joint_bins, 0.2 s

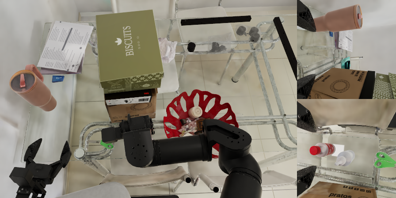R joints -69 -30 97 -120 35 87 94, 370 -105 118, 5 -11 -99, 99 12 4, 75. L joints 46 8 9 -148 11 25 -5, 372 236 204, 95 -13 -29, -13 -99 0, 92. Camera 144 -103 1053, 40 -2 -92, -4 -100 0

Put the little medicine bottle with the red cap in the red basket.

118 135 140 132 117 128 123 204 128 128 128 128 128 128 128 255
